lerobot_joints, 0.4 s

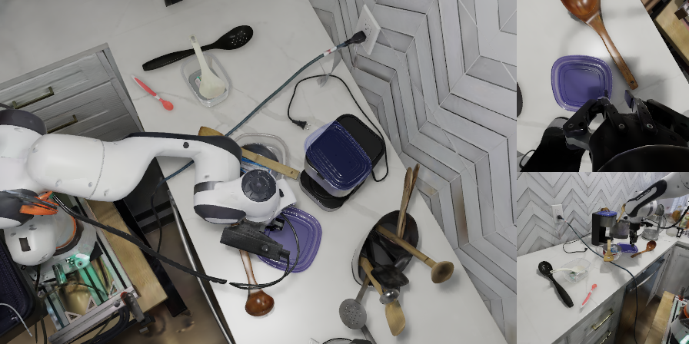R joints -15 3 -18 -121 0 124 -73, 460 -302 76, -4 -2 -100, -64 77 1, 40. Camera 322 -525 1366, 16 25 -95, 84 -54 0
{"j1.pos": -14.6, "j2.pos": 2.8, "j3.pos": -18.4, "j4.pos": -120.9, "j5.pos": 0.4, "j6.pos": 123.9, "j7.pos": -73.3, "grip.pos": 46}

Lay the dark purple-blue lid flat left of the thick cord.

{"j1.pos": -15.7, "j2.pos": 4.1, "j3.pos": -19.0, "j4.pos": -122.1, "j5.pos": 3.3, "j6.pos": 127.4, "j7.pos": -78.2, "grip.pos": 46}
